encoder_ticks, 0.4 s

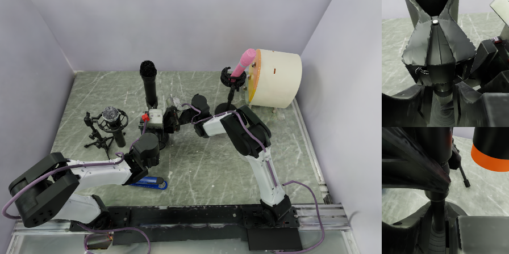R joints 35 135 75 64 -72 0, 326 120 105, -29 96 2, 95 29 7, 16. L joints -51 82 28 49 -51 1, 326 120 169, 100 2 -6, 2 -100 -7, 24. Camera -124 6 855, 52 -3 -85, -2 -100 2
2443,3583,2905,2777,1227,2052,16,1467,2978,2363,2607,1466,2055,24

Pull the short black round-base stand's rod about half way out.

2445,3609,2882,2727,1234,2038,0,1460,3096,2298,2846,1456,2052,0
